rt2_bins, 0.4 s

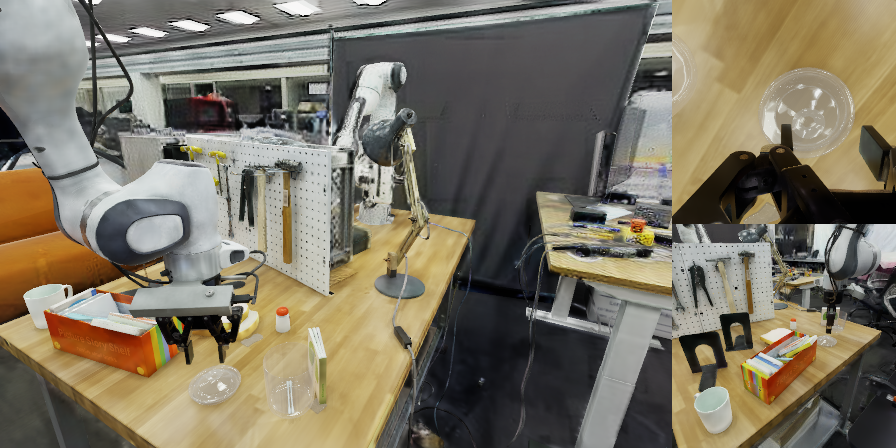R 461 -22 77, 0 1 -100, -56 83 1, 52. Camera 141 -463 486, 83 46 -30, 49 -87 1

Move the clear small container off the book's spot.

0 127 128 128 128 128 128 103
